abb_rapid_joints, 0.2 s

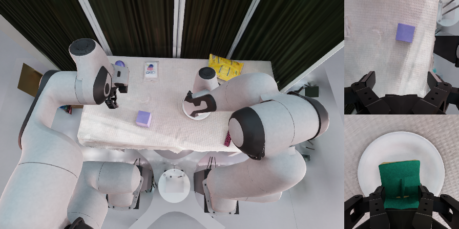R joints -3 11 18 -148 -9 157 6, 423 -121 58, -1 -1 -100, -45 -89 1, 48. L joints 1 -42 1 -153 0 112 45, 332 257 317, 2 -2 -100, -100 -3 -2, 85. Camera -1 10 1060, 33 1 -94, 5 -100 1
T_ROB_R: MoveAbsJ [-2.9,10.6,18.3,-148.0,-9.3,157.3,5.7], vmax, fine, tool0;
T_ROB_R: g_MoveTo 48.2;
T_ROB_L: MoveAbsJ [0.5,-41.6,1.1,-153.1,-0.1,112.5,44.6], vmax, fine, tool0;
T_ROB_L: g_MoveTo 84.9;

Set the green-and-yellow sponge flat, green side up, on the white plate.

T_ROB_R: MoveAbsJ [-3.5,11.0,18.4,-147.8,-8.9,157.7,4.6], vmax, fine, tool0;
T_ROB_R: g_MoveTo 8.3;
